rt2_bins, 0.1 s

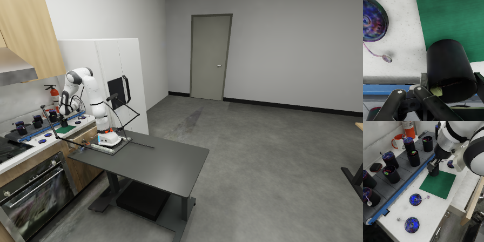R 523 33 242, 44 -1 -90, 1 100 -1, 62. Camera -1264 1089 1081, 33 -83 -45, -93 -37 0

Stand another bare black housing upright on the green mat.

0 128 128 128 128 128 128 187
